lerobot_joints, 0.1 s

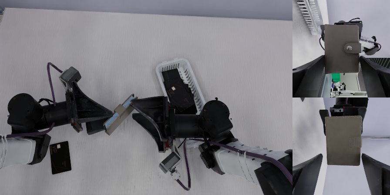R joints 27 117 49 66 -66 -91, 349 33 139, -5 100 -1, 2 1 100, 86. L joints -6 113 39 74 68 -91, 334 100 141, 27 -96 1, 1 1 100, 75. Camera 138 0 752, 38 2 -92, 5 -100 0
{"right_j1.pos": 26.6, "right_j2.pos": 117.1, "right_j3.pos": 49.1, "right_j4.pos": 66.5, "right_j5.pos": -65.7, "right_j6.pos": -91.2, "right_grip.pos": 100, "left_j1.pos": -6.1, "left_j2.pos": 112.5, "left_j3.pos": 39.1, "left_j4.pos": 74.0, "left_j5.pos": 68.4, "left_j6.pos": -90.6, "left_grip.pos": 87}

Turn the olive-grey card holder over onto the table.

{"right_j1.pos": 25.5, "right_j2.pos": 111.5, "right_j3.pos": 40.0, "right_j4.pos": 71.6, "right_j5.pos": -64.6, "right_j6.pos": -88.2, "right_grip.pos": 100, "left_j1.pos": -4.7, "left_j2.pos": 110.0, "left_j3.pos": 41.3, "left_j4.pos": 62.5, "left_j5.pos": 71.2, "left_j6.pos": -78.6, "left_grip.pos": 73}
